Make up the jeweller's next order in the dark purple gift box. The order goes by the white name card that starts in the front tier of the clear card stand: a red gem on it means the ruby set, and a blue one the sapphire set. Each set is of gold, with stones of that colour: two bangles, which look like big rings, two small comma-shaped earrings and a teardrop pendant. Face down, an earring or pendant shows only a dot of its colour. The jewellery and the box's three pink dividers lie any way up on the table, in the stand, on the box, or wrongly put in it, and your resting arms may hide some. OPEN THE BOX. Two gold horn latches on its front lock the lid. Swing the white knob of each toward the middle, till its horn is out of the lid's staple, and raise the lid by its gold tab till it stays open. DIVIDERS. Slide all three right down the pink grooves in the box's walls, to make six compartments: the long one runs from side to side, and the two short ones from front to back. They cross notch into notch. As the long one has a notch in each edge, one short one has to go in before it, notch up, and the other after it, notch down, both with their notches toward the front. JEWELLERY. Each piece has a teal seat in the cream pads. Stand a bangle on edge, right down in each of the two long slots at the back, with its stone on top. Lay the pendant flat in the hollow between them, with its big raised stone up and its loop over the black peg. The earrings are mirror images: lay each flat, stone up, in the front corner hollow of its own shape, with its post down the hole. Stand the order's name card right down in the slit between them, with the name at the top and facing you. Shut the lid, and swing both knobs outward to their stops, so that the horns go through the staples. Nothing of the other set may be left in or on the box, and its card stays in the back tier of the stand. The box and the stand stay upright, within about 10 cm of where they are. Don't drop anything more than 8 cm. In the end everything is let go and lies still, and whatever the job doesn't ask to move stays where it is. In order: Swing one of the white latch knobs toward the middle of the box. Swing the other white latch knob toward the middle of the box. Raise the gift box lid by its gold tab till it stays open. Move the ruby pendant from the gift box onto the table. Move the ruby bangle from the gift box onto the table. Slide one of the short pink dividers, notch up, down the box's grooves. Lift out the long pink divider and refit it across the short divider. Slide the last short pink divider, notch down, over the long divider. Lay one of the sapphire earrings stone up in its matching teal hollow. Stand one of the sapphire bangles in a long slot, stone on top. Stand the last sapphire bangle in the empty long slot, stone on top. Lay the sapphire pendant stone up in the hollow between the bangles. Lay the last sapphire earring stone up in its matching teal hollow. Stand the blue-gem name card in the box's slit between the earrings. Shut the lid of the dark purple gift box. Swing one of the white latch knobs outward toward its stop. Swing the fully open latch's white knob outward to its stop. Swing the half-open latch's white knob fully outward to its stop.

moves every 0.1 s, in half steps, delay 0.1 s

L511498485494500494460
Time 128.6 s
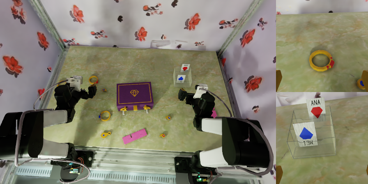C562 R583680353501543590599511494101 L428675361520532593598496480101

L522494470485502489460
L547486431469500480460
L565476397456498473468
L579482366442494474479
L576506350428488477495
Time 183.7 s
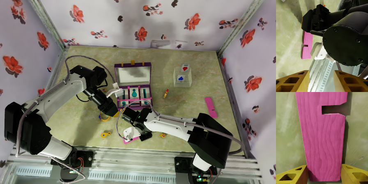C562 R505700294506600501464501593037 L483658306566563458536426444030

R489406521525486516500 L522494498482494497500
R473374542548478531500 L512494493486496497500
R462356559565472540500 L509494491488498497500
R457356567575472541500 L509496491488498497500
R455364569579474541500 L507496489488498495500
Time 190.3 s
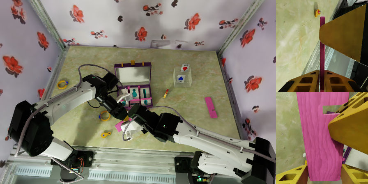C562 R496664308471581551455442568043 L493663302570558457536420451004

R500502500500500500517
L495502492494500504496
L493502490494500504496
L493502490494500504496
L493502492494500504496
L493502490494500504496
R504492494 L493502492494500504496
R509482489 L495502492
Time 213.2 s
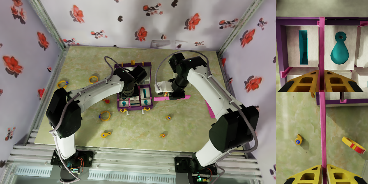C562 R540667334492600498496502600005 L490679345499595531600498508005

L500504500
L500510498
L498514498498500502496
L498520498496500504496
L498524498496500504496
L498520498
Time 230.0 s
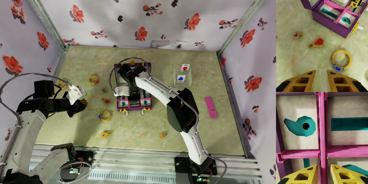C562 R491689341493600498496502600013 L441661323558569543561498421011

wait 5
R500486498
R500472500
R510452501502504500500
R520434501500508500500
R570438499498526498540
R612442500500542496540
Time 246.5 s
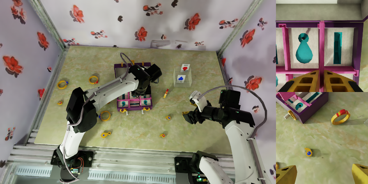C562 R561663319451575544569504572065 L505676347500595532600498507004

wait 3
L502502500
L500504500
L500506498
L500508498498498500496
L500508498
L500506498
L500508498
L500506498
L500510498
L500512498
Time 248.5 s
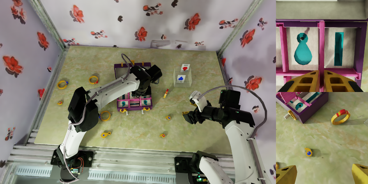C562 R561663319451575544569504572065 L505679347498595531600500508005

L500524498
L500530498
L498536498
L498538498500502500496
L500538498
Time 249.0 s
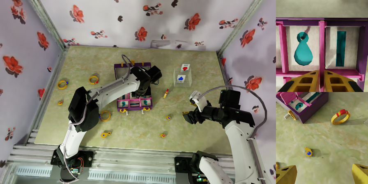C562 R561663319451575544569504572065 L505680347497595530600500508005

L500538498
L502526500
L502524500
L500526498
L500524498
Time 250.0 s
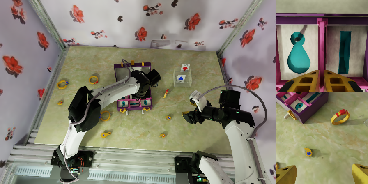C562 R561663319451575544569504572065 L505686347498595531600500508005

L500508498
L500504498
L500504498
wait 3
L500502498500500500514
L500502498500500500507
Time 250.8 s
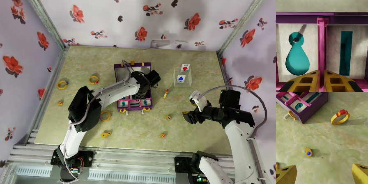C562 R562663319451575544569503572065 L505687347498595531600500508006

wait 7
L502488500
L502478500
L496456498
L492434499500496498500
L458424495498488496520
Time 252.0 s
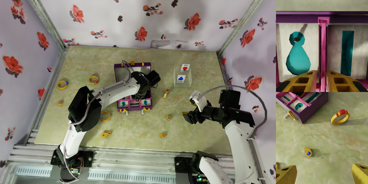C562 R562663319451575544569503572065 L505687347497595531600500508012

L423420487494480496520
L376418479490468495511
L348414473488460495500
L339416467487456493500
L343424463485456493500
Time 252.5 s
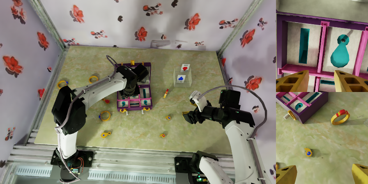C562 R562663319451575544569503572065 L486678346494596526598500522031

L354446474483456491500
L367466485481454491500
L391506518479450489500
L411536540477446490500
L432558561477444488500
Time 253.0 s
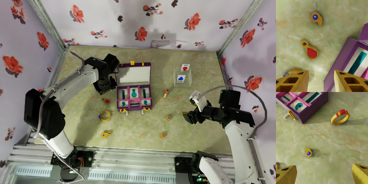C562 R562663319451575544569503572065 L457674348492598516586498551031

L447574576477444488500
L469550566487456487500
L484522555495466488500
L500494532501478490500
L508484522503486492500
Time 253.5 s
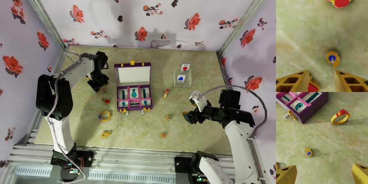C562 R562663319451575544569503572065 L445689359493600501568504573031

L505484510502490494500
L505484510502492496500
L503484510502494496500
L503484510502494496500
L500488506
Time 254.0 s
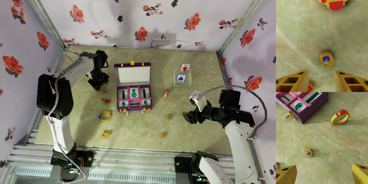C562 R562663319451575544569503572065 L446689360495600502566502575031

L498494498
L498498494
L497500492
L497500492
L497502492
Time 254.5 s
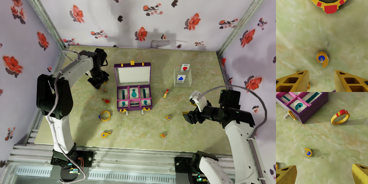C562 R562663319451575544569503572065 L446687361497600503564500577031

L498502494
L498500496
hold
hold
hold
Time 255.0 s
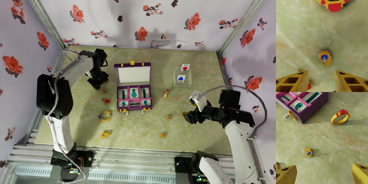C562 R562663319451575544569503572065 L446687360496600501564501577031

hold
R490492505501506510466 L502506502500502500500
R481486509501512520466 L502512502500504500500
R457466519499526548483 L504526504500508498500
R438446530499538574500 L504536506502510496500
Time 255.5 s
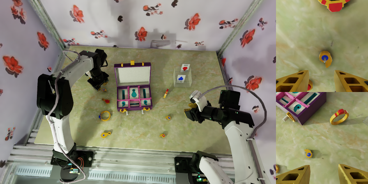C562 R561663320450574545573508568032 L446688360496600501564502577031

R420428538493538597500 L507542508504510496500
R415414546488534609500 L505546508504508498500
R413414552476520616500 L505540508504506498500
R413416550468508619500 L505532510506506498500
R411430550458492615500 L505524508506504498500
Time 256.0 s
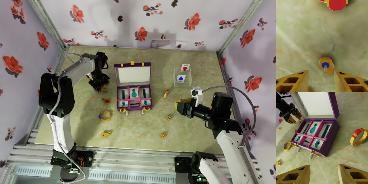C562 R549658325428545553569556546032 L446693360497600499566503575031

R411444546452478612500 L505518508506504498500
R413446542449464598500 L504514506504504498500
R414442536448454588500 L504514504504504498500
R428440525461454567500 L504514504
R441440514471458550500 L502514504
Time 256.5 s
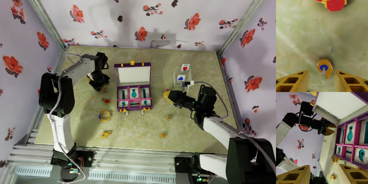C562 R533660334407512535518597514032 L446694360497600500566502575031

R464434507494470530500 L502512504504504500468
R482436499509482515500 L502506504504504500468
R490452497515490507500 L502502504502502500489
R492468501512494503500
R492474503512496501500
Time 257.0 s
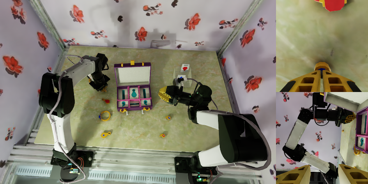C562 R527656335402499522499600503032 L446696361498600501567501574002

R492478505512496501500
R494482504510498501500
R496490502506498502500
L500492498
L500482498
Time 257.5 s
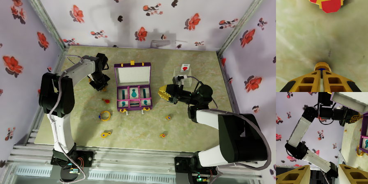C562 R526652335402496520498600508032 L447696361498600502567500574002

R500506504 L502462496500502498498
R500506504 L504442496500502496498
R500504502 L517422489509512479498
L531406482515520463498
L546390469530534444498
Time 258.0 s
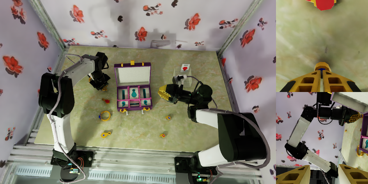C562 R526653335402496520498600508032 L448693361502600502569497572002

L558378472543544429498
L571374477559556422498
L581374486568562419498
L589376488577566422498
L596372491585568424498
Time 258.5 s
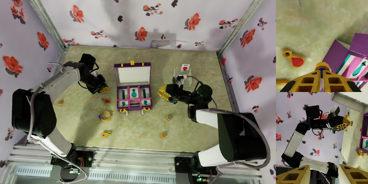C562 R526653335402496520498600508032 L458679352543589516576455547002

L615376488591572425498
L635380482595574427498
L655386479597576429498
L668388472599580429498
L667384474601580427498
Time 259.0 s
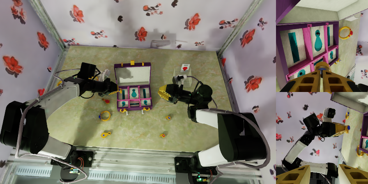C562 R526653335402496520498600508032 L480668346581555521557418492002

L663388475599580425498
L654404469593578429498
L646406462589578432498
L612400470578564440498
L581394480570550447498
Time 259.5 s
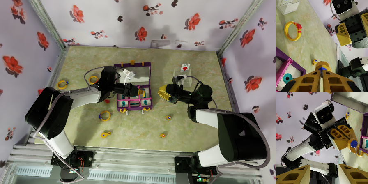C562 R526653335402496520498600508032 L512660339598517493509420440002

L541408485551532462498
L519430491536520473498
L508450493525512482498
L506460498519508487498
L506466500515506489498
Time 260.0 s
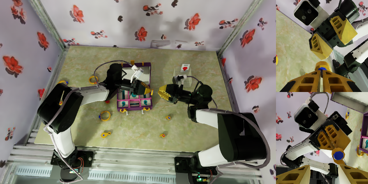C562 R525653335402496520498600508032 L519652336598504480488434426002

L506468500513506491498
L506472502511504491498
L504480500508504495498
L502492500
hold
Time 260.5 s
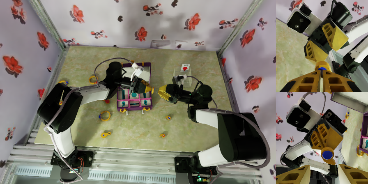C562 R525653335402496520498600508032 L519647336598501478483440422002

hold
hold
hold
hold
hold
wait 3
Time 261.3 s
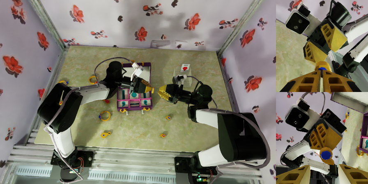C562 R525653335402496520498600508032 L519647336597501477482440422002

hold
hold
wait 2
R496502502498498500500
R492504505496496500500
R485504509494494500500
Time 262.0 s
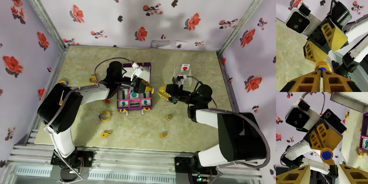C562 R525653335402496519498600507032 L519647336597501477483439423002

R477502512494492500500
R473498512496494500500
R473496510
R479496510
R487496511
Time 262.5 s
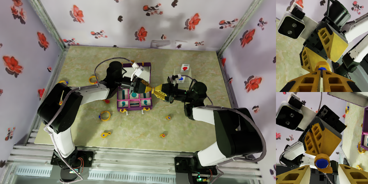C562 R520654335401497513497600503032 L519647336597501477483439423002

R495496514502506500500
R499496516504506500500
R501494516504506500500
R501494514504506500500
R501494512506506500500
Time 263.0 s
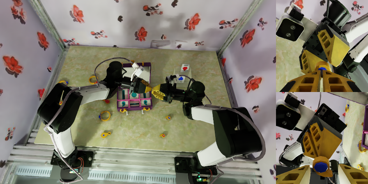C562 R519655335401497513498600501032 L519647336597501477483439423002

R501494510506506500500
R500494506504504500500
R500496504
R500496502
R500496500
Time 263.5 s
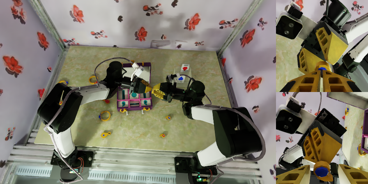C562 R519654337401498516498600503032 L519647336597501477483439423002

hold
hold
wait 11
R500498498502500500480
R500498498502500500480
R500498498502500500490
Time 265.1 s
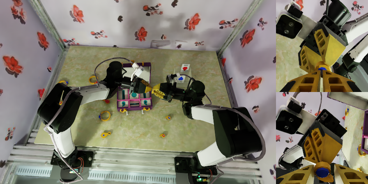C562 R519654337401497516498600503020 L519648336597501477483439423002

R500500498500498500495
R500500498500500500495
R500500498500500500495
R500500498500500500505
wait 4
L500498500502500498534
L500498500502500498534
L500498500500500500522
hold
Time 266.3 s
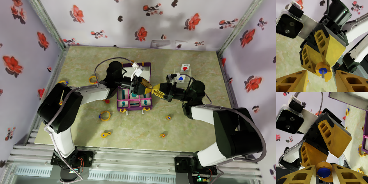C562 R519653337401497516498600504018 L519647336597501477482440422035

R500504500
hold
R500504500
hold
L484500505498498500500
L471500510
R510504499 L445502514498496502500
R518504499 L423502513500494502500
R518506499492508499500 L405512495509484511540
R518508501486514495500 L404514471517474519540
R504512502471526482500 L398522449533468540522
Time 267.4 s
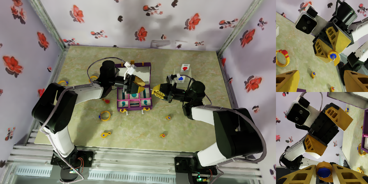C562 R519654336401498516498600502018 L509650340599504486491440421065

R491518511458538467500 L390538450542460557500
R483536515446542444500 L380566452544468581500
R479554519439540424500 L372594451539478598500
R491578521439534408500 L374620447530494608500
R501600508441528396500 L374622445524508611500
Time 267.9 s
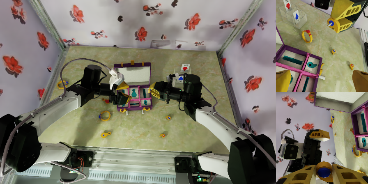C562 R515653337408524531519596481018 L492653331591539511525469408077

R510616495446514390500 L380612442522526607500
R517632491448504385500 L385602438517538603500
R527636486454492383500 L389594438513550599500
R529620482462482382500 L391594439509558600500
R531602482470474388500 L390596444501564598500
